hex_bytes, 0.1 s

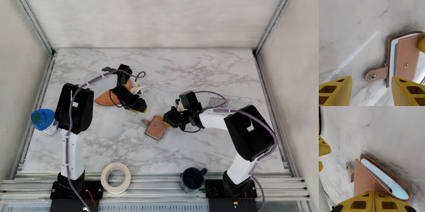R 32 912 456, -69 69 19, 67 72 -19, 0. L -74 902 500, 56 80 -23, 68 -60 -43, 40. Camera 944, 1 86 51, 100 -1 0

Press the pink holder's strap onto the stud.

800800800800800800FFF8018037FC8088077F5937
